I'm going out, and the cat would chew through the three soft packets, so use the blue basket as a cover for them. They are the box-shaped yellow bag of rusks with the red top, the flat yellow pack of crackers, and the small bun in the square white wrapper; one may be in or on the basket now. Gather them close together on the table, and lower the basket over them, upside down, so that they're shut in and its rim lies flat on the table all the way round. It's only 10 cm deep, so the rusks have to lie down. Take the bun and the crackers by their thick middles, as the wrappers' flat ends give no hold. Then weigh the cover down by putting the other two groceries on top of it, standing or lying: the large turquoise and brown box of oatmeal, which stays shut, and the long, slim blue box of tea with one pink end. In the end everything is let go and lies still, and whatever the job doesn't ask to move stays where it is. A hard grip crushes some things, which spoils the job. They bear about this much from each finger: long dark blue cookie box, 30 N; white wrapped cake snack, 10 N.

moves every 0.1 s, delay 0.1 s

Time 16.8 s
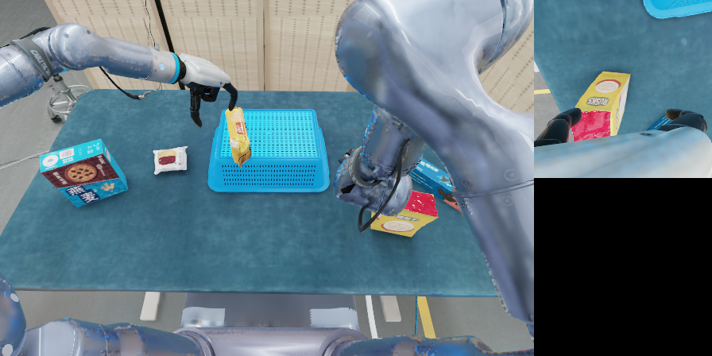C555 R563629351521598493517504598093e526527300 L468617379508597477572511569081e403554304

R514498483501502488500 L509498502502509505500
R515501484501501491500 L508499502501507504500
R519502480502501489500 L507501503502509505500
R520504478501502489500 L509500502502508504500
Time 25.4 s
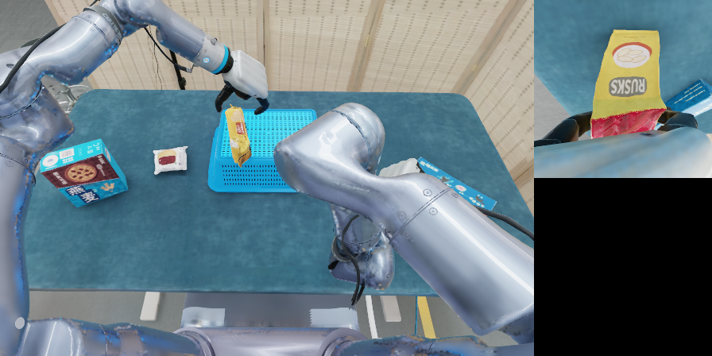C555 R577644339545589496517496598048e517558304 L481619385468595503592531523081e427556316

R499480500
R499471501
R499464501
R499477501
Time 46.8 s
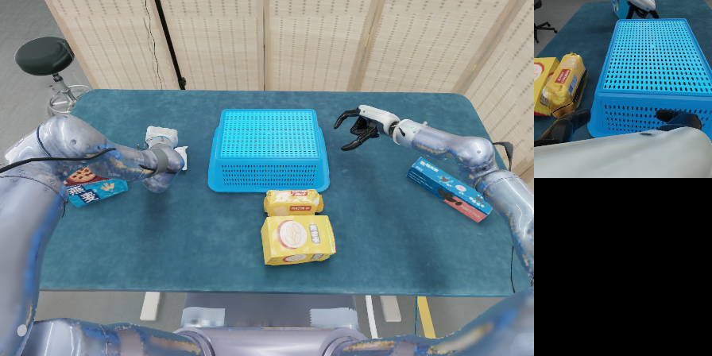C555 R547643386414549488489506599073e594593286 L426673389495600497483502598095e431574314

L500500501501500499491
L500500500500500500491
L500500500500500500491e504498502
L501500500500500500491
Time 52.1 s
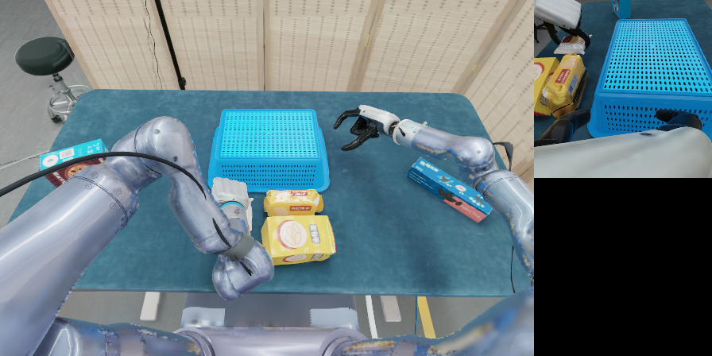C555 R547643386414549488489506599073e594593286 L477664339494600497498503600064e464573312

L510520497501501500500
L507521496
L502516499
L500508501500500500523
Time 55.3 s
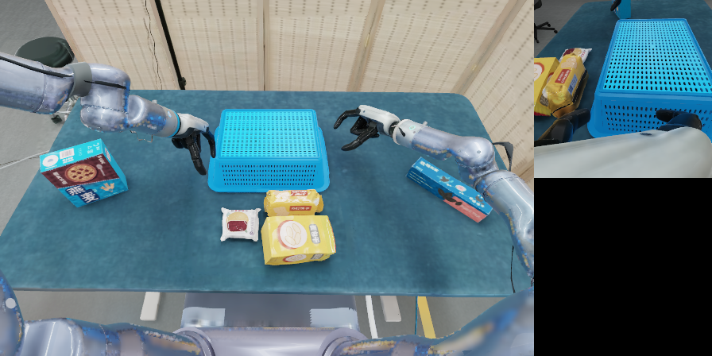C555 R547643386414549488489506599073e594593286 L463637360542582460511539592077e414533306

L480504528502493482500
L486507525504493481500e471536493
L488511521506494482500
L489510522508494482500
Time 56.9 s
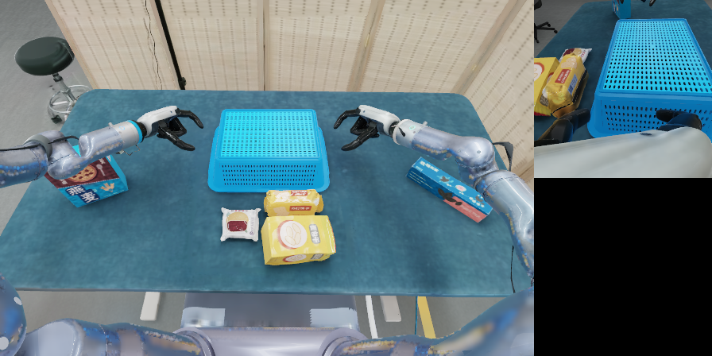C555 R547643386414549488489506599073e594593286 L450643385587548487511507599077e401571300

hold
hold
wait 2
R500510500500500499500 L501511500
R499520500500500498500 L501521499
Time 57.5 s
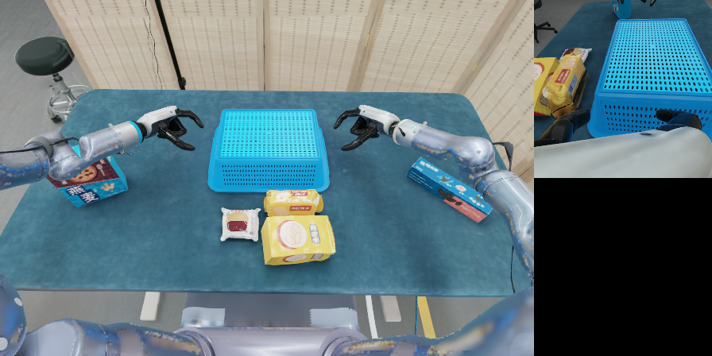C555 R547644386414550488489506599073e593594286 L450644386587547488511506599077e402573300

R494528499499500498500 L506530497
R490531499499499498500 L510533498
R492520500 L509522498
R486511500 L513513498
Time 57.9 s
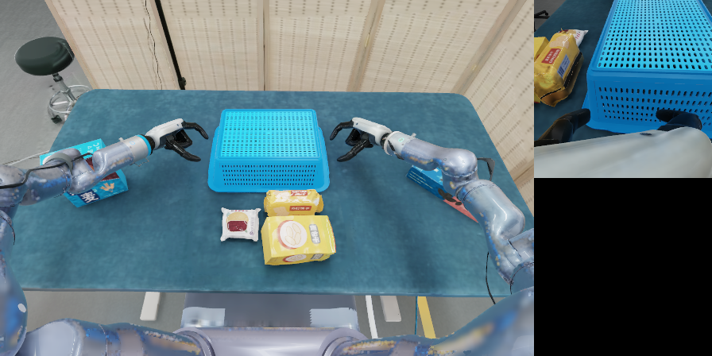C555 R545656386417553486488507599073e587598287 L453656385587547487511506599077e409583301

R482510501 L516510501
R481507498 L517507499
R487501497 L513500498
R489498496 L511497497
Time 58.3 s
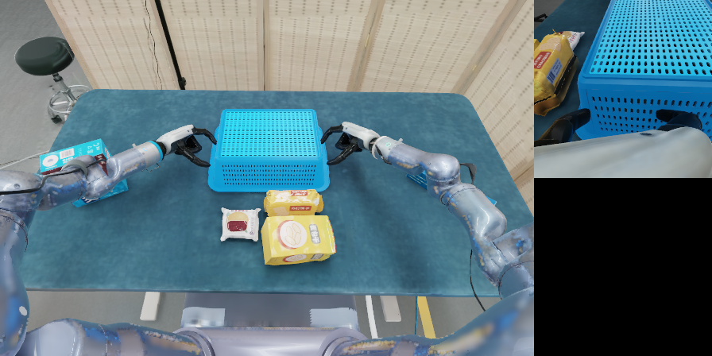C555 R540658386416553488490507599074e585600287 L458659385587548488511506599077e410585300

R485497494 L514496495
R486480494 L513479495
R486464495 L512462495
R487456495501496499500 L512449498501501497500
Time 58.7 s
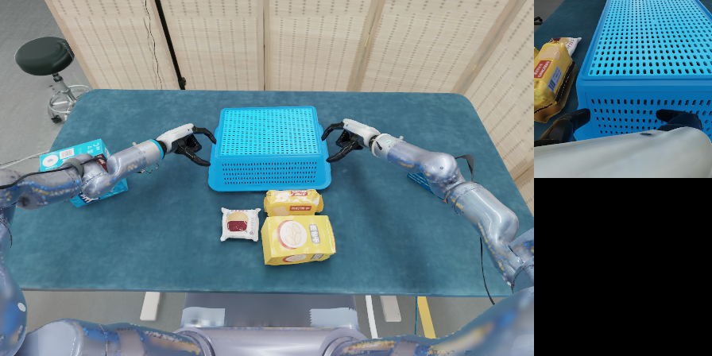C555 R539653386415553490493507600074e590596287 L458655384586550489509507599077e406581299

R488456493500496498500 L512447498501501497500
R489474493501495498500e512472507 L513465498501501496500
R489494494501495498500e500503499 L513485498501502497500
R488504492498497500500 L513495497500502497500e502497503
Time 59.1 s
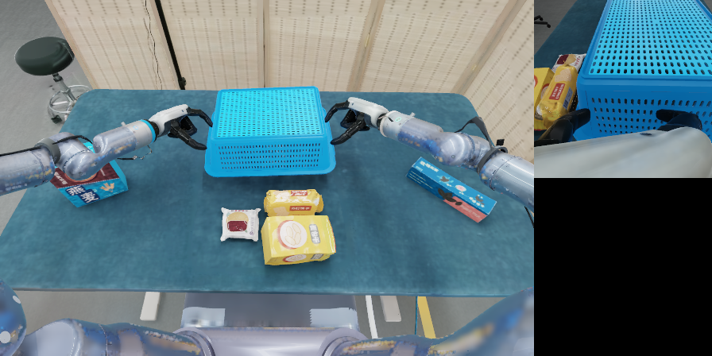C555 R539639386417555489491506599074e599580290 L458641384586550490508507599077e398572296

R487499495 L513493498501503497500
R488497497 L513491499502503497500
R487497497500497502500e498506499 L513491499502502498500
R487497497500498502500e498506499 L513492498502502497500
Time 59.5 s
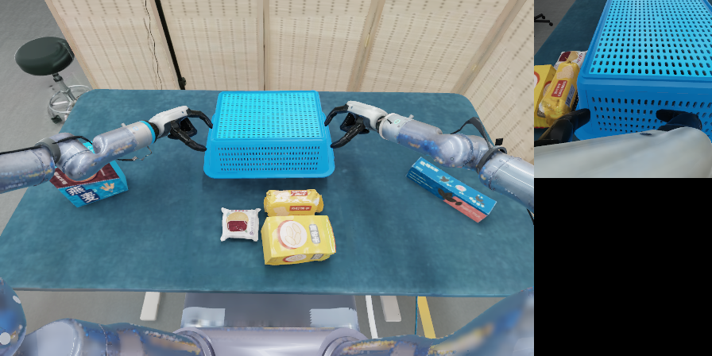C555 R539640386418556488490506599074e599580290 L458641384586550490508507599077e398571297

R487497496499499504500 L514493497501502496500
R488498495500497501500 L513494497501503497500
R487497496499498503500 L513493498501503497500
R487498496 L513493499502503498500
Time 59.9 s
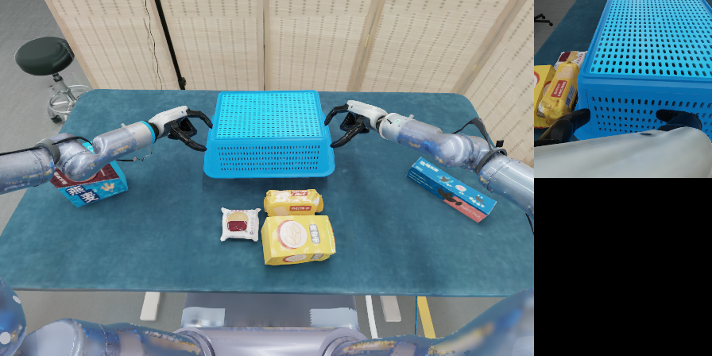C555 R539640386418555489491506599074e599582289 L458642384587549489508508599077e398572297

R487497496499499503500e499497503 L513492499502502498500
R488498496 L514492498502502497500
R488497497 L514493497501502496500
R488497497 L513494497501502497500
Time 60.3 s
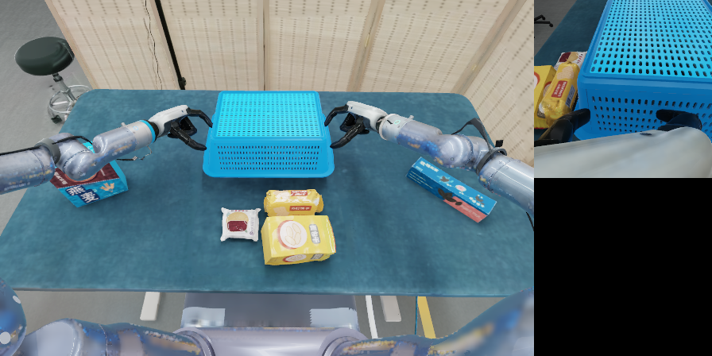C555 R539640385417555489491507599074e599581289 L458641384586550490508507599077e398572297

R488497497 L513493497501503497500
R488497497 L513493497501503497500
R488498496 L513493498502503498500
R488498496 L513492499502502498500
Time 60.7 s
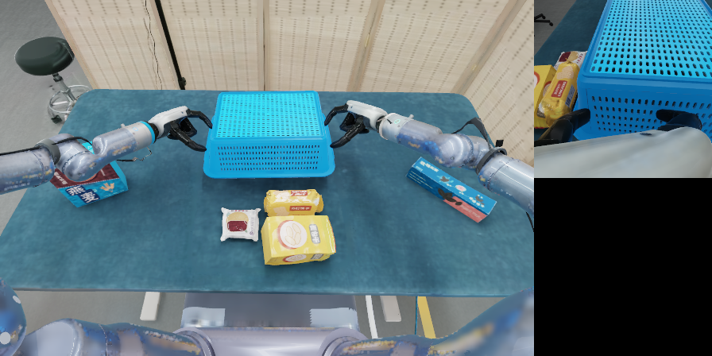C555 R539640385417555489491507599074e599581289 L458642384586549489508507599077e398572297

R488498497 L513492499501502497500
R488498497 L514493497500502497500
R488497496 L513493498501503498500
R488497496 L513492498501502497500
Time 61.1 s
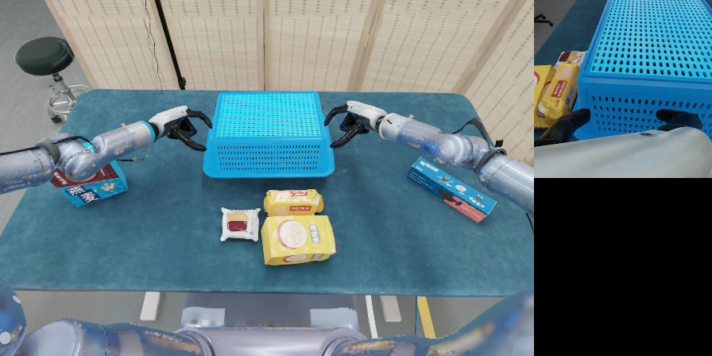C555 R539640385417555489491507599074e599581289 L458642384587549490507508599077e398571297

R488497497 L513493498502503498500
R488497497 L513493498501502497500
R488497497 L513493498501502497500
R488497497 L513493498502502497500
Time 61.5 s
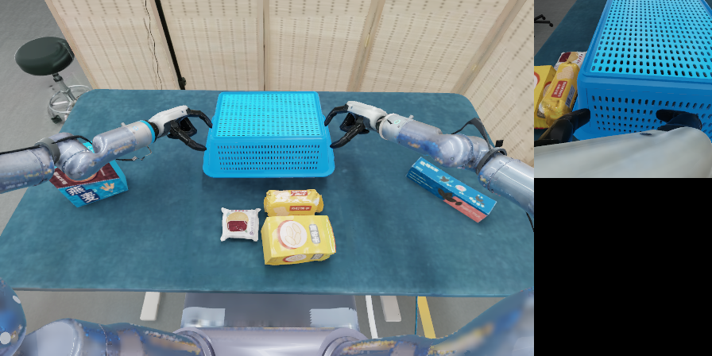C555 R539640385417555489491507599074e599581289 L458641384586550490508507599077e398571297

R488497497 L513494498501503497500
R488497497 L513494497501502497500
R488497497 L513493498502503498500
R488497497 L514492498501502496500
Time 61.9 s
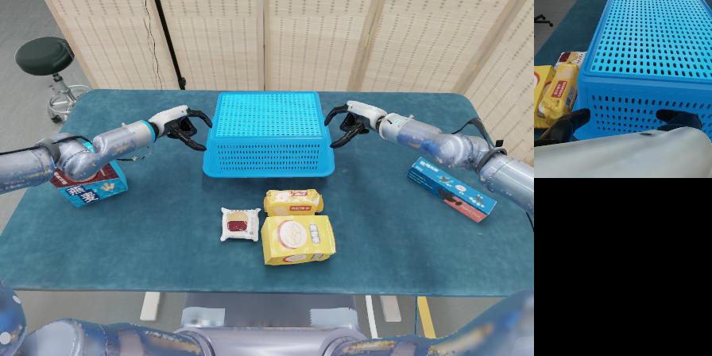C555 R539640385417555489491507599074e599581289 L458642384586550490508507599077e398571297

R488498496 L513493498501503498500
R488497497 L513492499501502497500
R488497497 L513493499502503498500
R488497497 L513493498502502498500
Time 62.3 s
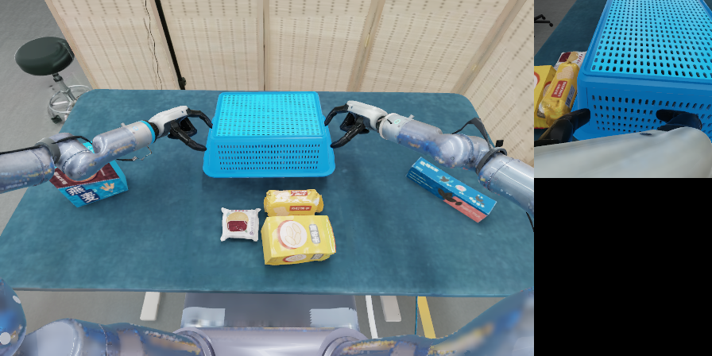C555 R539640385417555489491507599074e599581289 L458641384586549489508507599077e398571297

R488498496 L513493498501502497500
R488498496 L513493498500502496500
R487498496 L513493498502503498500
R487498496 L513492499502503498500
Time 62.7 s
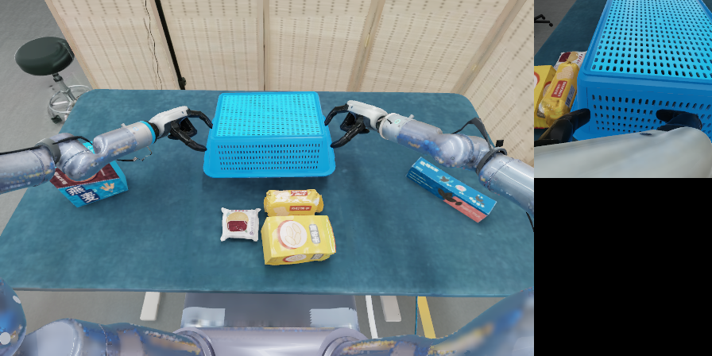C555 R539640385417555489491507599074e599581289 L458642384586549489508508599077e398571297

R488497497 L513492498501502497500
R488496497 L513493498501502498500
R487496497500498502500 L513493498501502497500
R487498496 L513493497501502497500
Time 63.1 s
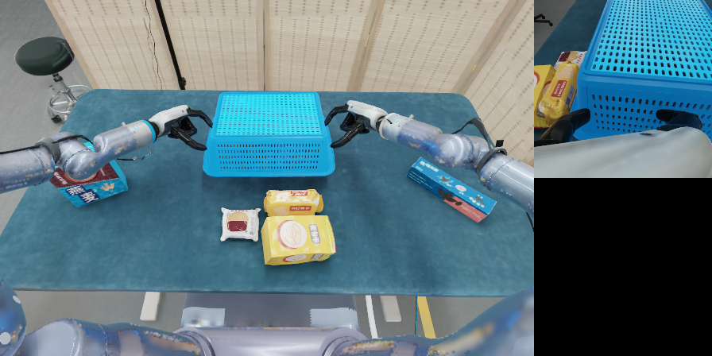C555 R539640386417555489491507599074e599581289 L458641384586550490508507599077e398571297

R487497496500497502500 L513493497502503497500
R487496497500498502500 L513493498501502497500
R488485492499499503500 L513481493501502497500
R490473487500497500500 L513469488501502497500
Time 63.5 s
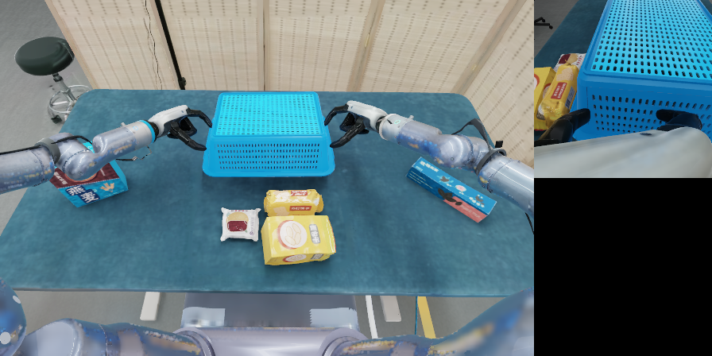C555 R539639385416554489492508599074e599581289 L458641384586550490508507599077e397572295

R491475478502496500500 L514471477501502497500
R491485468502496499500e515520469 L514480467501501496500
R492490465e513526466 L516483465500500494500
R492490467502498501500 L515484466500500495500
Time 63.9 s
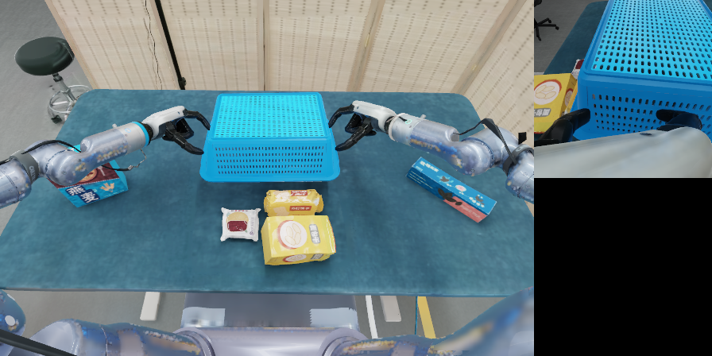C555 R540633374418556487491509599074e606578280 L459634372586550490508507599077e390579280

R490492465502497503500 L514489464501501497500
R489495463501497503500 L513494462
R490493464501497503500 L513493462501501497500
R490493464501497503500e508501472 L513493462501501497500
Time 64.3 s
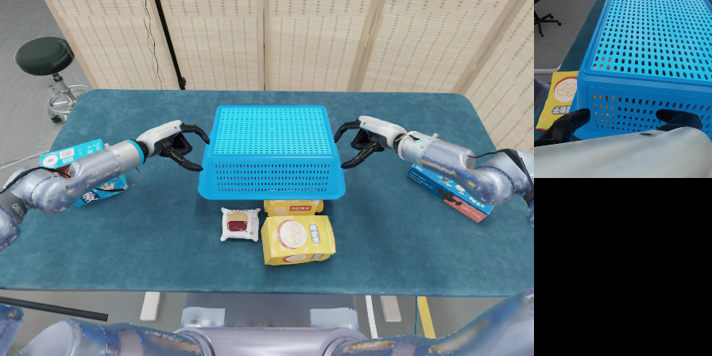C555 R541633362418556487490508599074e610583268 L460633360586550490507507599077e390590264

R490492464501497504500 L514493461501501497500
R490493464501497503500 L514493461501500497500
R490492464501497503500 L514493461500500497500
R491492464501497503500 L514493461500501497500
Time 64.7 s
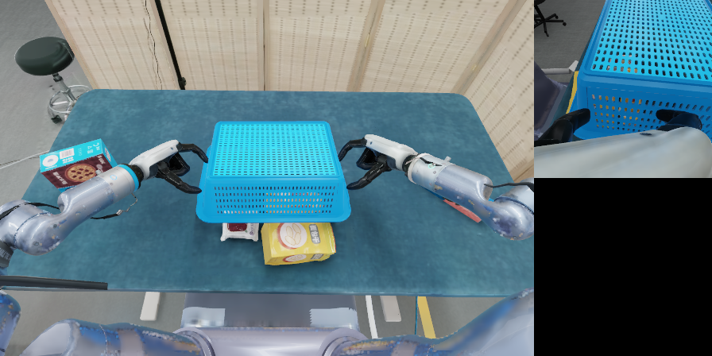C555 R543633346418556486489509599074e612582254 L462633343586550492505506600077e393594246

R491493463502497503500 L514494461501501497500
R490493464502497504500 L513494461501501497500
R490492464501497504500e502486471 L513493461500501496500
R490502468501497504500 L513503465501501496500
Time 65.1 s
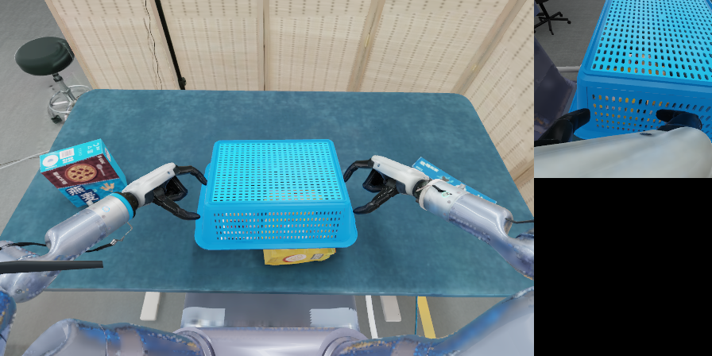C555 R544633332419556485488509599074e612580241 L463633328586550493505507600077e396592231

R490512471502497503500 L513513470501501497500
R488507481501498504500 L512509480500501496500
R487510493501499505500 L510512491500501496500
R486517499502498505500 L509520497501501497500
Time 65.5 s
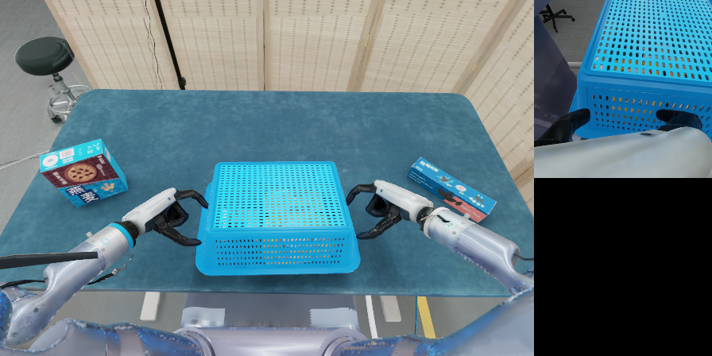C555 R545640324419557484487509599074e611579235 L464640320586550493505507600077e398589224

R487523498501498504500 L510526498
R487523500502498504500 L510526499501501497500
R487516500502499504500 L510519500501501497500
R487509499502499504500 L510512500
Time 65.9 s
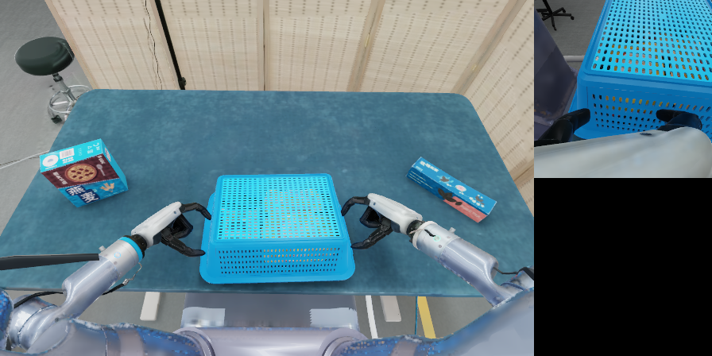C555 R545652324419556484487509599074e609585236 L464652320587549493504507600077e398592227

R487506500502498504500 L510507500501502498500
R487507499501498503500 L510507499
R492503502501498503500 L505505501
R498502504501498503500 L500503503501501498500
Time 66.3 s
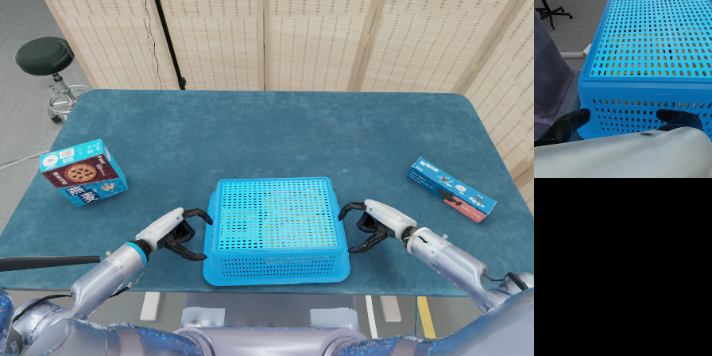C555 R544658324418555484486508599074e609587237 L463658320587549493504507600077e398594230

R507497503 L492496501
R516492501e509484506 L484491500
R518479502e510477499 L483478500e482475504
R513469501502499497500 L489466500e484472497
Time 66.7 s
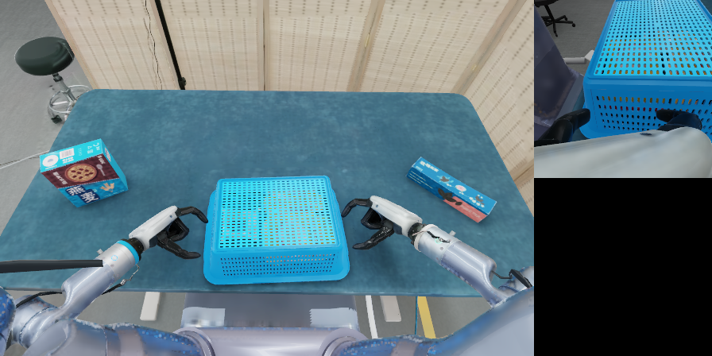C555 R548655326416552483485508599074e611582241 L459655321587548492506506600077e393590232

R505461501 L496459501
R502461500 L498461500
R501478500 L499478499
R502495500 L498494499
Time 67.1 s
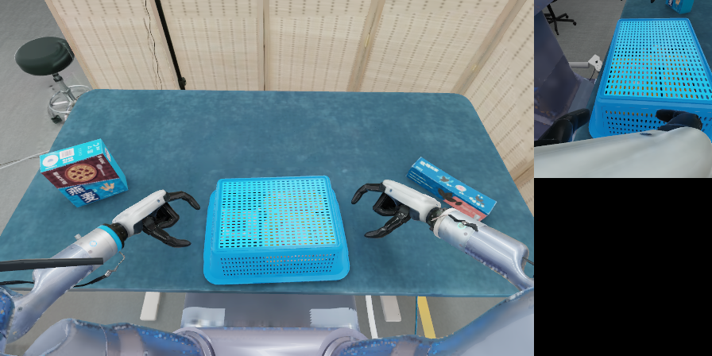C555 R549640326417553484484506599074e615572239 L458640321588547492506505600078e390581230

R502502499 L498501499
hold
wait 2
R513499503498503497508 L489496506498500503507
R525498506496506494508 L479492513495500506507
